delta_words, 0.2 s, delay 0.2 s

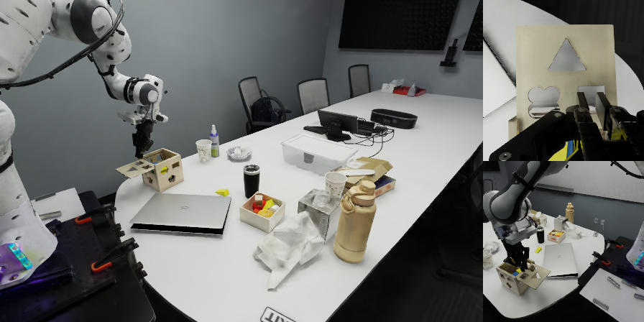R -462 465 1012, -28 92 -26, -76 -5 64, 16. Camera 639, -1 44 90, 100 1 0

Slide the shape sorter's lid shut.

R left 58 down 7 near 101 tipaway 1 ccw 1 tipright 5 close 16
